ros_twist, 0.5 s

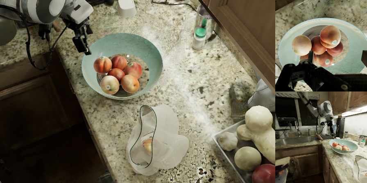R 627 113 188, 17 -17 -97, 66 75 -2, 88. Camera 257 -536 1067, 35 39 -85, 74 -67 0

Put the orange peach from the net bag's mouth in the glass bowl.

twist: {linear: {x: -0.001, y: 0.000, z: 0.000}, angular: {x: 0.00, y: 0.00, z: 0.00}}
gripper: {position: 0.088}
